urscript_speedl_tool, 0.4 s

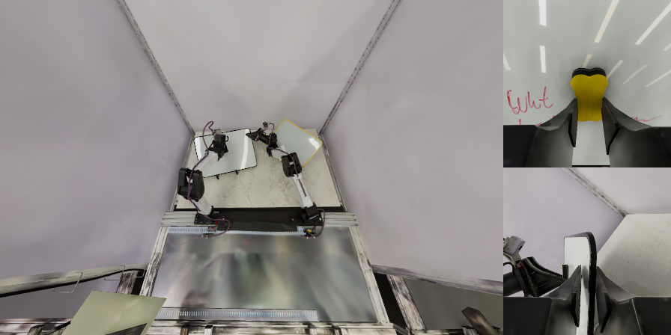R -46 794 751, -84 -26 48, 8 81 59, 15. L -235 806 625, -21 61 76, 96 -2 29, 27. Camera 949, -2 86 50, 100 2 0

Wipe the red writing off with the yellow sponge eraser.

speedl(in_tool([-0.011, -0.005, 0.004, 0.00, 0.00, 0.00]), a=5) # right
rq_move(230) # right
speedl(in_tool([-0.003, -0.148, -0.005, 0.00, 0.00, 0.00]), a=5) # left
rq_move(255) # left
